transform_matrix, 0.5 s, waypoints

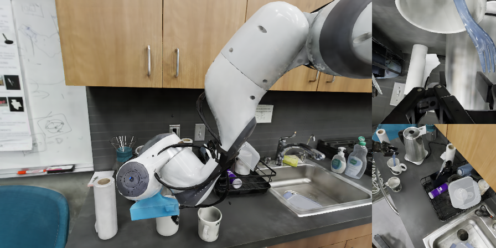R 614 237 165, 67 -50 -54, 53 84 -13, 45. Camera 65 506 549, 79 -55 -25, -56 -82 4
matrix: -0.520 0.526 0.673 0.614 0.197 0.841 -0.505 0.237 -0.831 -0.130 -0.541 0.165; gripper: 0.045

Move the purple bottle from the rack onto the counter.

matrix: -0.600 0.481 0.639 0.581 0.253 0.872 -0.418 0.197 -0.759 -0.090 -0.645 0.209; gripper: 0.054
